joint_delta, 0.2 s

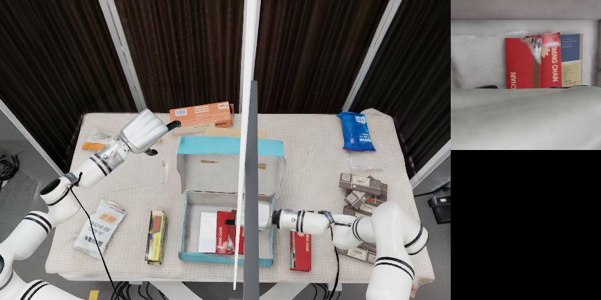R joints 59 -88 -2 -69 -119 55 -1, 340 -12 79, -16 28 -94, 10 96 27, 71, tips -21 79 133, -34 137 145, -31 76 88, -43 78 70, -59 76 60. L joints -24 -69 -60 -81 -26 -32 144, 500 203 310, 27 -41 -87, 58 -65 49, 87, tips 2 72 139, 15 144 149, 19 75 87, 34 77 76, 49 78 63. Camera -33 17 1200, 49 2 -87, 3 -100 -1

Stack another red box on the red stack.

R494478496526496510503507t500500500i500500500m500500500 L500500500500500500500503t500501500i500500500m500500500
